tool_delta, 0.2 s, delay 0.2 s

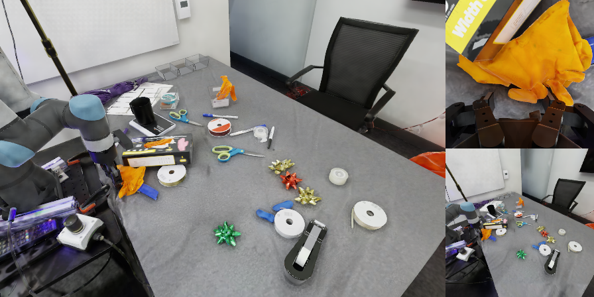R -403 592 500, -9 99 -8, 68 1 -73, 60. Camera 617, -3 68 73, 100 5 0

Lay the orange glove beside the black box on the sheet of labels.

R501502500499499500448
